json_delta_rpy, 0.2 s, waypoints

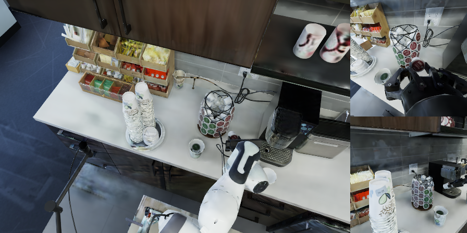R 496 -73 221, 77 41 -49, 42 -90 -9, 47. Camera -126 11 1337, 49 19 -85, 36 -93 0

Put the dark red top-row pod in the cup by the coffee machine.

{"arm": {"position": {"x": -7.2, "y": -47.4, "z": -15.2}, "rotation": {"roll": -1.9, "pitch": 9.6, "yaw": -4.2}, "grip": 0.42}}
